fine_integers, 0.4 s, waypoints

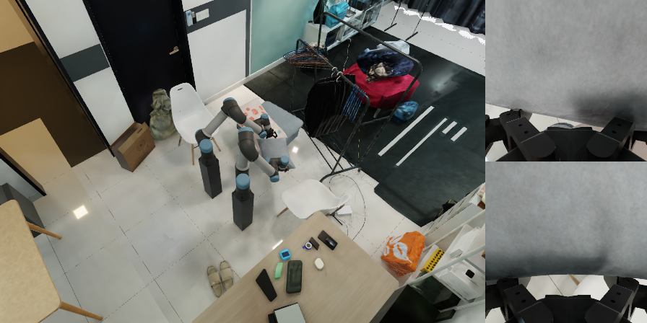R 397 -312 622, 15 20 -97, 81 -59 0, 85. L 641 34 557, -6 -51 -86, -85 47 -22, 85. Camera -817 -1176 2728, 39 45 -80, 75 -66 0
39674,-31153,62202,-26812,-13712,-3371,8496,64057,3360,55738,13333,-24177,6199,8470

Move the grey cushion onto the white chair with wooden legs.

39202,-33606,62050,-26959,-13462,-3386,8493,64074,69,55476,13047,-24207,6246,8456
